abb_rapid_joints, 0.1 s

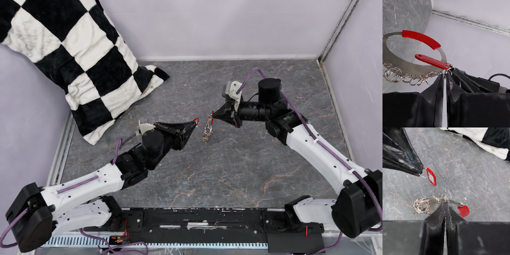R joints 25 74 57 -8 -46 -25, 285 -43 248, 25 93 -28, 97 -23 11, 1. L joints -51 60 32 14 -22 -105, 258 37 232, 85 -46 -24, 29 3 96, 2. Camera -164 9 963, 49 3 -87, 1 -100 -3
T_ROB_R: MoveAbsJ [25.4,74.5,57.2,-7.6,-46.1,-25.3], vmax, fine, tool0;
T_ROB_R: g_MoveTo 1.3;
T_ROB_L: MoveAbsJ [-50.6,60.4,31.6,13.7,-21.6,-104.8], vmax, fine, tool0;
T_ROB_L: g_MoveTo 2.4;

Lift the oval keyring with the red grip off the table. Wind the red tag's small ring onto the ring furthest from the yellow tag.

T_ROB_R: MoveAbsJ [25.2,74.1,56.9,-6.4,-45.7,-24.9], vmax, fine, tool0;
T_ROB_R: g_MoveTo 0.0;
T_ROB_L: MoveAbsJ [-59.3,64.9,31.4,23.5,-44.6,-105.8], vmax, fine, tool0;
T_ROB_L: g_MoveTo 0.0;
